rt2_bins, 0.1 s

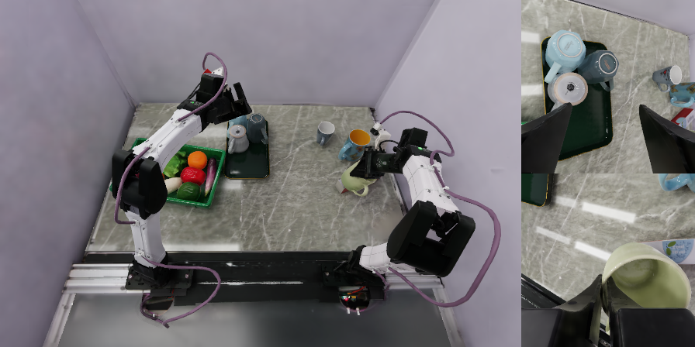R 304 -329 161, 53 48 -70, 26 -88 -40, 8. L 513 65 226, 75 -36 -56, -7 -88 47, 88. Camera -124 9 863, 51 -3 -86, -2 -100 2

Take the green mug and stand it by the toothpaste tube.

0 125 120 126 120 128 127 255 131 128 126 138 128 127 0
